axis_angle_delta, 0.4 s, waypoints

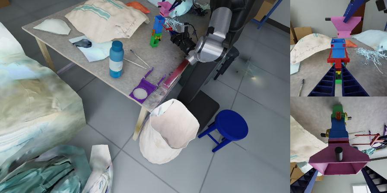R 379 138 331, 15 50 -85, -96 27 0, 92. L 245 207 239, 95 -30 -1, -30 -95 0, 14. Camera -246 1158 868, 29 -51 -81, -72 -67 17

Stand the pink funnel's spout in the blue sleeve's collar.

right position: 0.6 1.5 -0.2; rotation: -0.62 0.00 -0.78 0.8; gripper: 5.1
left position: 0.0 0.0 0.0; gripper: 0.0
